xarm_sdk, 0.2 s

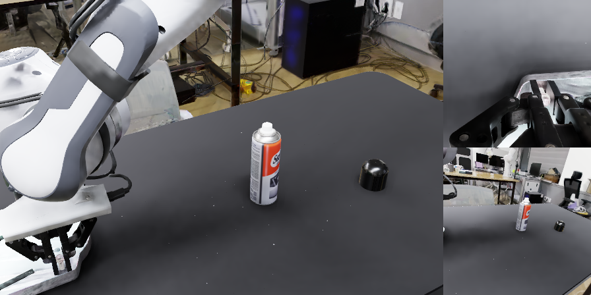R 477 418 39, -1 -1 -100, 0 100 -1, 15. Camera -139 426 611, 77 -35 -54, -42 -91 0
arm.set_servo_cartesian([476.9, 417.5, 38.7, -179.4, -0.6, 179.7])
arm.set_gripper_position(143)

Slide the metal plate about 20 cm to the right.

arm.set_servo_cartesian([477.1, 417.8, 40.2, -179.9, -0.4, 179.8])
arm.set_gripper_position(0)
